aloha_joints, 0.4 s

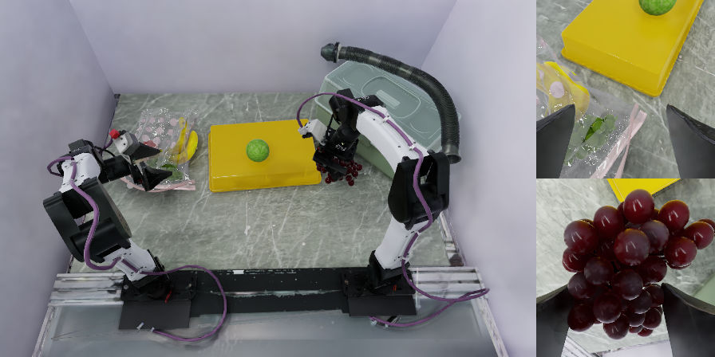R joints 16 102 87 -69 -10 -49, 315 -211 128, 5 20 -98, 91 -42 -4, 79. L joints 31 89 58 -53 79 83, 311 302 170, 51 -84 -19, -85 -52 2, 87. Camera -206 22 942, 51 -2 -86, -2 -100 1
[0.536, 1.552, 1.014, -0.925, 1.377, 1.440, 0.99, 0.281, 1.779, 1.521, -1.212, -0.175, -0.851, 0.90]

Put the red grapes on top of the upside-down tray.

[0.536, 1.552, 1.014, -0.925, 1.377, 1.440, 1.00, 0.369, 1.918, 1.759, -1.179, -0.163, -0.555, 0.44]
